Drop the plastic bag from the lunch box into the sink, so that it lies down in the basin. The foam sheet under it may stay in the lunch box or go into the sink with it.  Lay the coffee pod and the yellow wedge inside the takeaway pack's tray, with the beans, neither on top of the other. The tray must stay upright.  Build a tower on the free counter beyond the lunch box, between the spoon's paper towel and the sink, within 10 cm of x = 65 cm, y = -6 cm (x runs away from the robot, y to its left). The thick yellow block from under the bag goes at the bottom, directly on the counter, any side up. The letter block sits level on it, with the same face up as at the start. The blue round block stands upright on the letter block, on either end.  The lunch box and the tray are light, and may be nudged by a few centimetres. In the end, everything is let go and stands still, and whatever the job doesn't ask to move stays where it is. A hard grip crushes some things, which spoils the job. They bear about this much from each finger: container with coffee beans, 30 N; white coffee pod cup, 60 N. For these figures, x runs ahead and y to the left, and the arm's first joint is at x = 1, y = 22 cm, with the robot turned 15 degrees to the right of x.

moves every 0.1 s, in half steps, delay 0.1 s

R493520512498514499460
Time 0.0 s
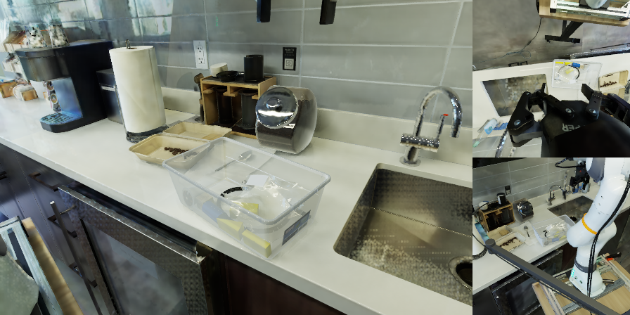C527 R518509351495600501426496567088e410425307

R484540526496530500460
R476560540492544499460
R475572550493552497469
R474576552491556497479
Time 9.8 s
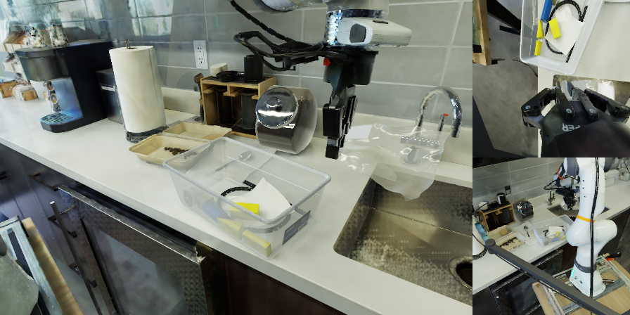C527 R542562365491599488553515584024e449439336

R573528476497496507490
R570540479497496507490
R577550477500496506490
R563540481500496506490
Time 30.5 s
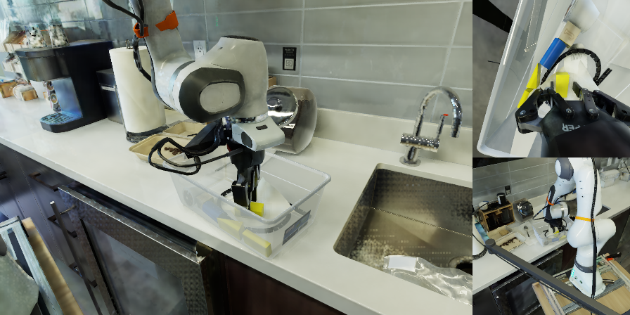C527 R502601382500600500529500596052e448442347

R503504499
hold
hold
hold
R502500501501498498460
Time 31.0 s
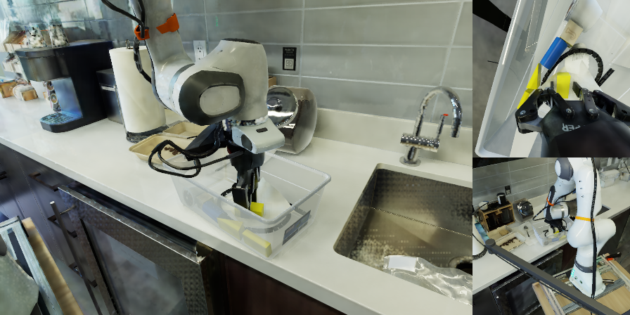C527 R502602382500600500529500596052e448443347

R500500500500498500460
R500500500500500500460
R501502498500500500461
R501502498500500500470
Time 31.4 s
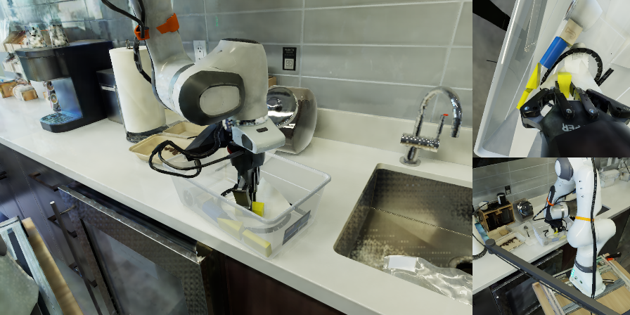C527 R502601382501600500529499596030e448443347

R500502500500500500470
R498502499500500500470
hold
R498474499
R500448500
R503408503500504500490
R505370504499508502490
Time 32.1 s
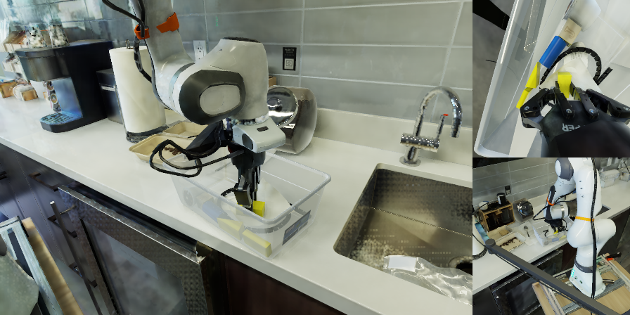C527 R503600382501600501529499596030e447442346

R508342507497512501490
R509328510497516501490
R523334524497524501490
R539348534497528501490
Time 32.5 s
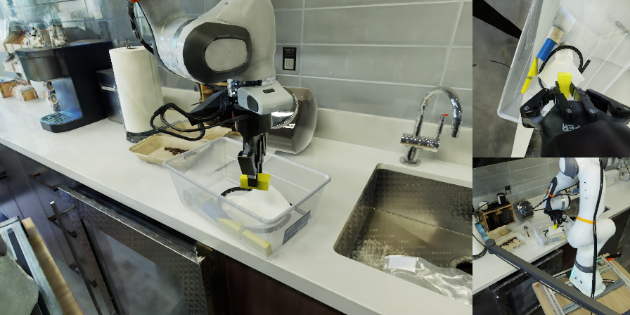C527 R507582385501600502533497594030e439435339

R553388541496530500490
R564426547493530502490
R568456547491530501490
R573478551490530503490
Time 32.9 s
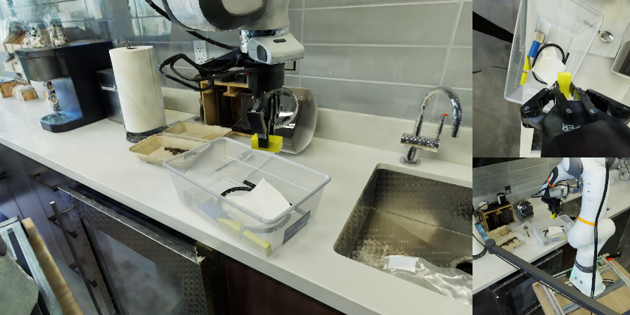C527 R514565393502600505544495590030e434432335

R579494553490530503490
R583502557490530503490
R584510561493530502490
R583516563493532502490
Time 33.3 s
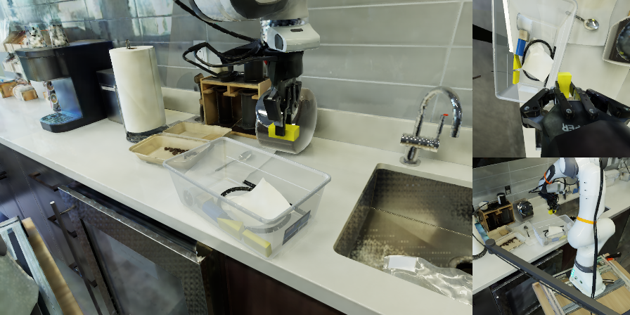C527 R524563400502600503555496584030e440436341

R581520564495532502490
R573538557494528504490
R565554550494526504490
R559566543494524504490
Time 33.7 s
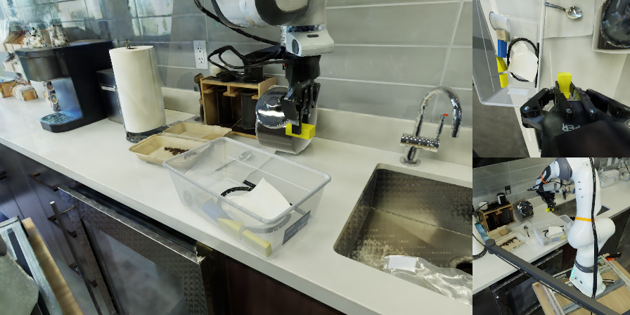C527 R535567409503600503564496576030e447444349

R543578533495522502490
R533584525495518502490
R527588519496514500490
R524586515496512499490
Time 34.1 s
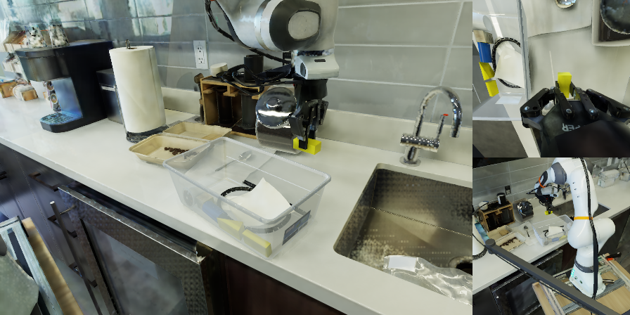C527 R540580413501600502570498572030e454453356

R521578512497512497490
R519566511497512497490
R517552513499510497490
R515534512499508497490
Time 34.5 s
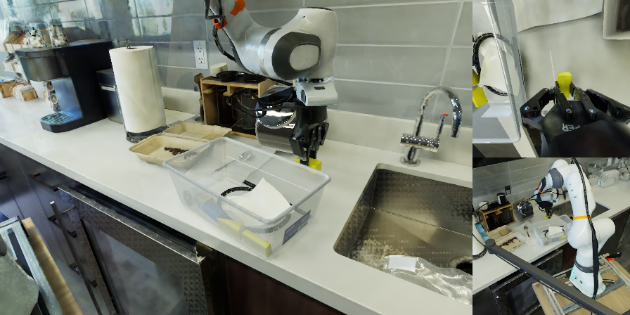C527 R541593413501600501572499570030e458461360

R513524511499508497490
R513518511499508497490
R511514511498508499490
R509514510498506499490
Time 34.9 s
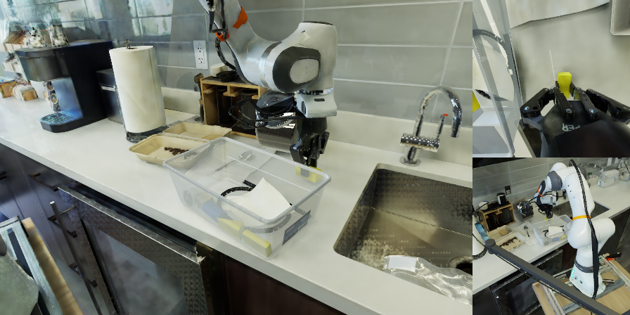C527 R542599414501600501572499569030e460464362

R509512510499506497490
R509512510499506497490
R507512509501506498490
R507508509500506500490
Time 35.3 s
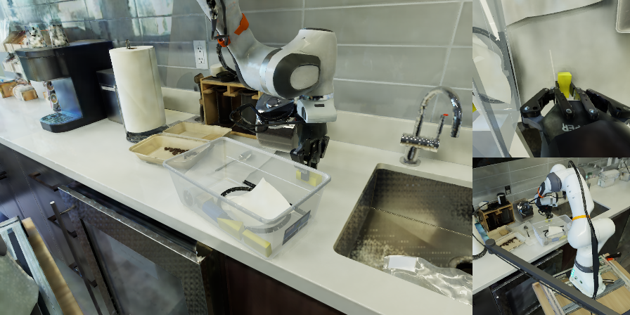C527 R542602414501600501572499569030e461467363

R507502511500506500490
R507496509501506498490
R507494509
R507492509
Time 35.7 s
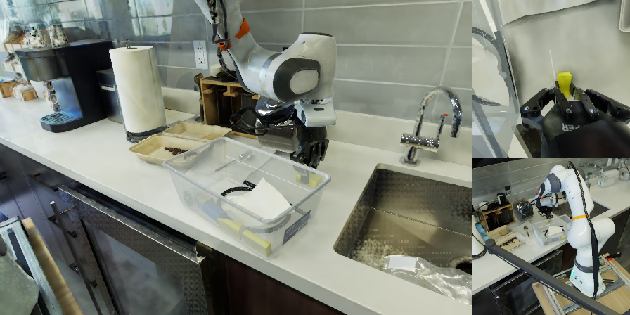C527 R542603414501600501573499569030e461468363

R505492508
R504492506
R503494503
hold
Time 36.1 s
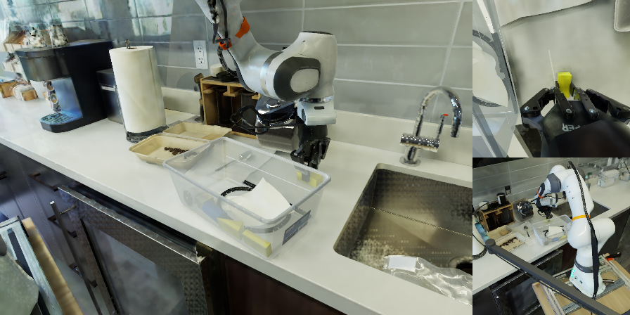C527 R543603415502600501574498567030e461468363

hold
hold
hold
hold
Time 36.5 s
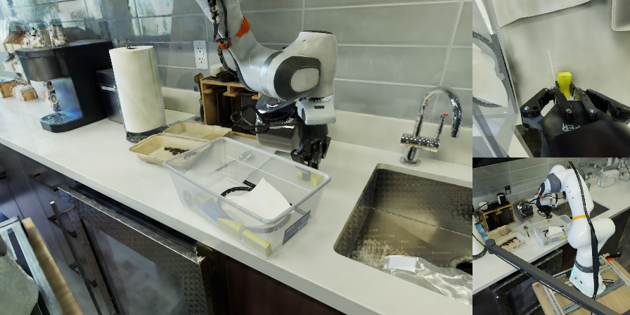C527 R543602415502600502574498567030e461468363

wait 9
R500502494494500500490
R499506491490500498490
R498506495490500498490
R500506500494500498490
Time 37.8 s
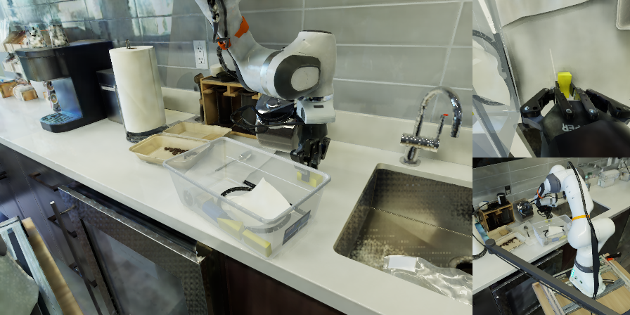C527 R543602414502600498574500567030e461468364

R502506501
R504506500
R504506500500500500525
R504504500500500500525
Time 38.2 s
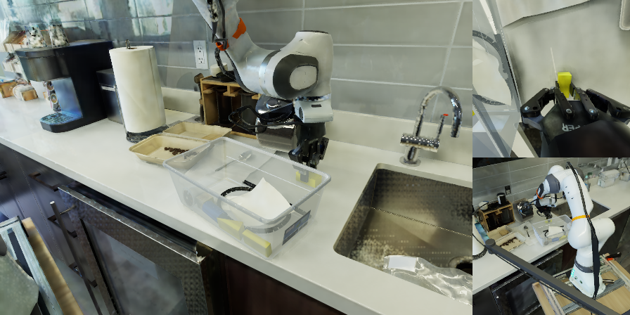C527 R542603414502600497574501567030e460468365

R504502501500500500525
R504500501500500500517
R500468500500498500508
R498436499
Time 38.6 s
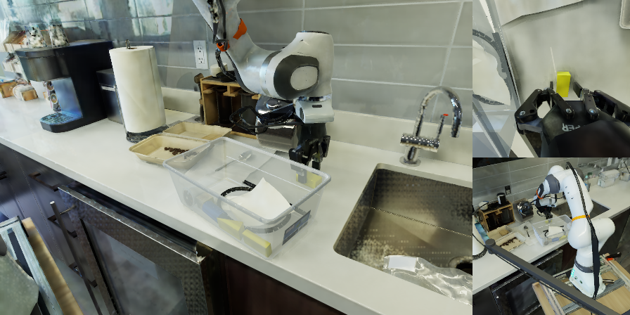C527 R543603414502600497574501567055e460468365

R486392497504484501500
R474358495507472503500
R455344488512458502500
R436346478513450505500
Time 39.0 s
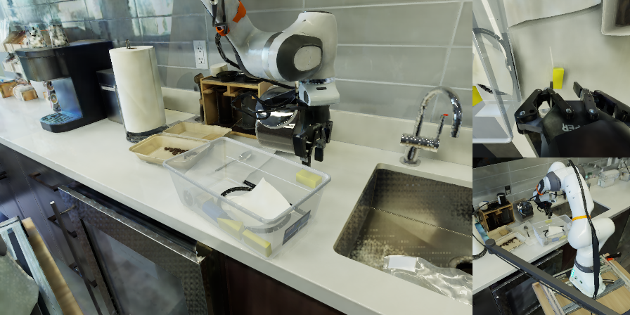C527 R545591416504600498570499572055e458462362

R418372469515444506490
R406398465515442506490
R399426462516440504493
R394446463516440504500
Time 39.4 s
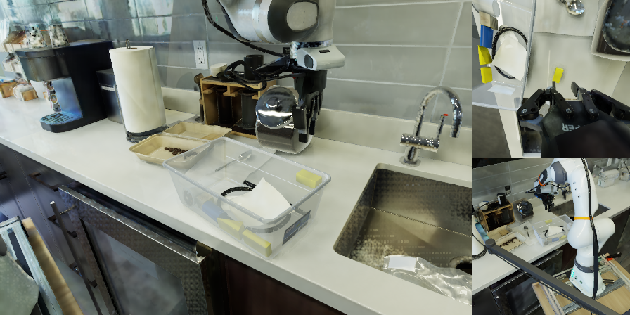C527 R538573414502600504550496586045e452449354

R392462464518440503500
R393472467521442501500
R392480468521442501500
R395484467522444499500
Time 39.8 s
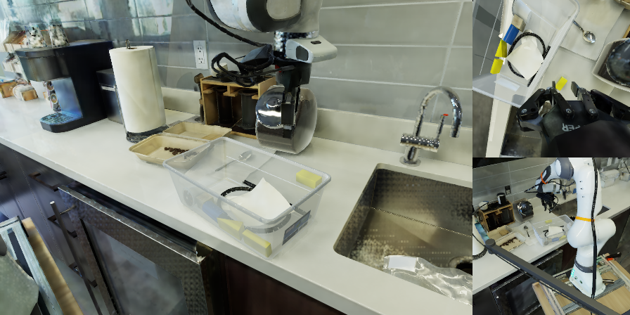C527 R526568410497600509524492597045e446441346

R395484467522444499500
R397486468522444498500
R397488466522444498500
R399488467522444498500
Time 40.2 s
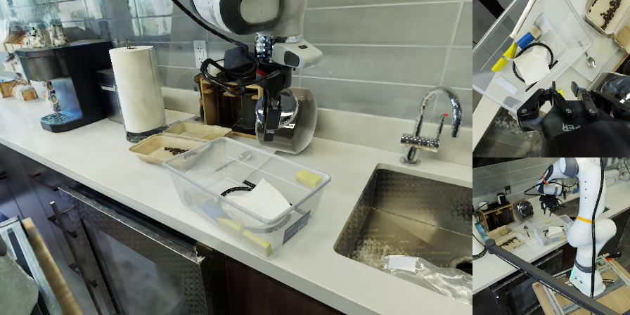C527 R514568407491599515498485599045e441436340

R399496467521444495500
R401500467521444495500
R401516467521444495500
R403528468521446495500
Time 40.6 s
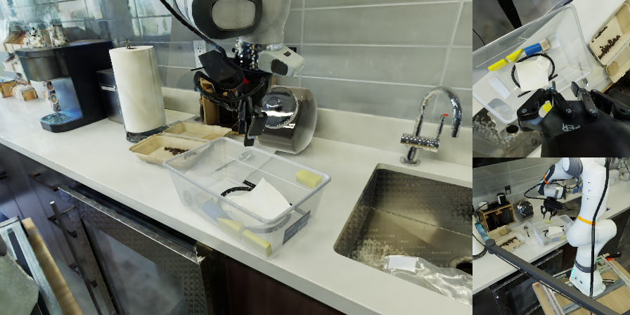C527 R500569404485597519471477593045e436433336

R414546472519452494500
R425560478517458494500
R437564481514464492500
R458550487511476493500
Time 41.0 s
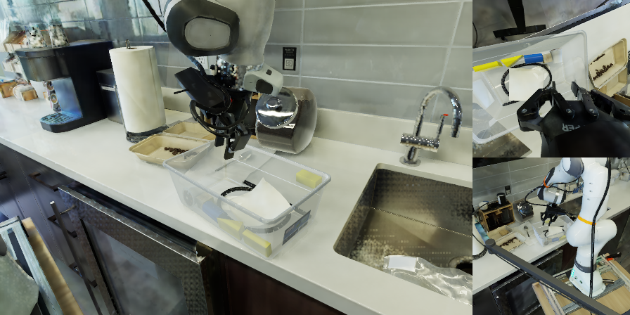C527 R489574402479595522453470583045e435432336

R470550489509480493500
R478546492509484493500
R482544491508486495500
R482542491507488494500
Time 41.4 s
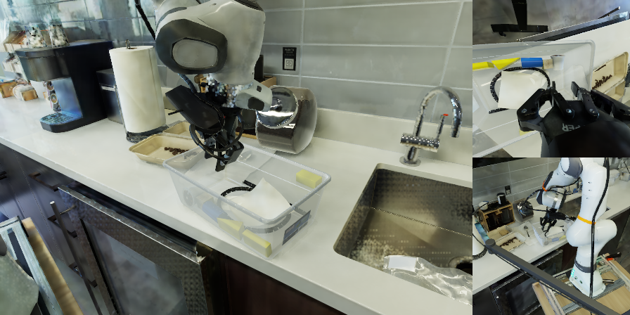C527 R483582402476594523443467575045e437434338

R486536491507490494500
R488530491505492493500
R491526490505494493500
R493522491505494493500
